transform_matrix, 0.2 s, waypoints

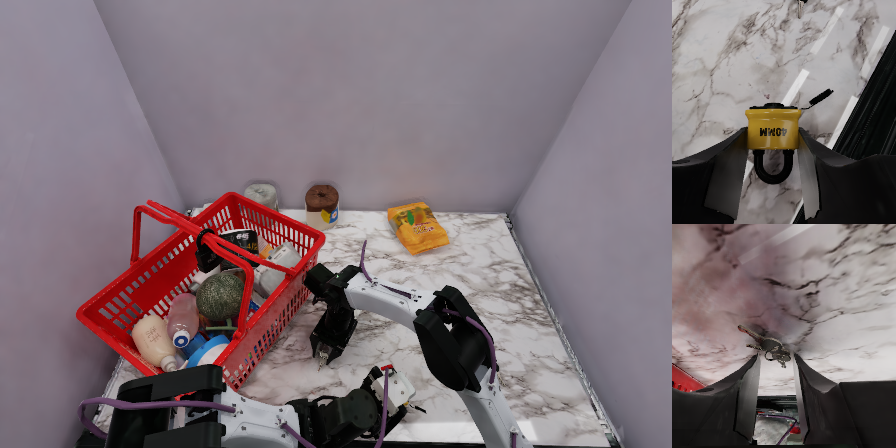R 260 58 14, -9 15 -98, -43 -90 -9, 32. L 145 -92 67, 50 -77 -39, -84 -54 -1, 44. Camera -79 30 826, 70 1 -72, 2 -100 1
right matrix: 0.896 -0.435 -0.090 0.260 -0.420 -0.896 0.147 0.058 -0.145 -0.094 -0.985 0.014; gripper: 0.032
left matrix: 0.197 -0.842 0.502 0.145 -0.333 -0.539 -0.774 -0.092 0.922 -0.015 -0.387 0.067; gripper: 0.044

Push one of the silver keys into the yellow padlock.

right matrix: 0.903 -0.419 -0.096 0.258 -0.405 -0.904 0.137 0.055 -0.145 -0.085 -0.986 0.010
left matrix: 0.196 -0.842 0.503 0.145 -0.334 -0.539 -0.773 -0.091 0.922 -0.017 -0.387 0.067; gripper: 0.030
